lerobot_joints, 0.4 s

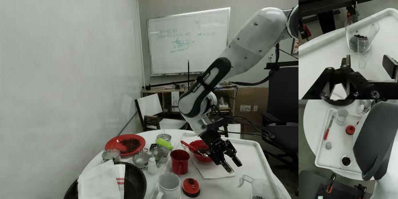R joints 2 44 -11 -101 19 92 4, 425 -6 107, -72 30 -63, 39 92 0, 55. Camera 409 567 518, 55 -80 -24, -83 -55 -7
{"j1.pos": 1.9, "j2.pos": 44.3, "j3.pos": -11.1, "j4.pos": -101.0, "j5.pos": 18.7, "j6.pos": 91.8, "j7.pos": 4.1, "grip.pos": 67}

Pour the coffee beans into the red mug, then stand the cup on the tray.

{"j1.pos": 4.0, "j2.pos": 41.4, "j3.pos": -10.6, "j4.pos": -111.0, "j5.pos": 19.2, "j6.pos": 100.2, "j7.pos": 3.1, "grip.pos": 46}
